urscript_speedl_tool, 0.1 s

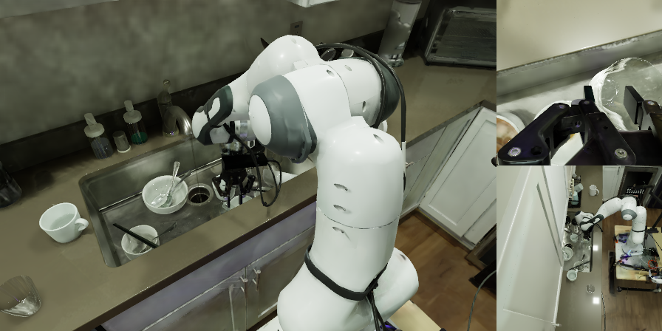R -44 744 612, 0 90 -43, -95 -13 -28, 36. Camera 705, 0 69 73, 100 0 0

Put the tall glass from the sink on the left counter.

speedl(in_tool([0.000, 0.000, 0.000, 0.00, 0.00, 0.00]), a=5)
rq_move(151)
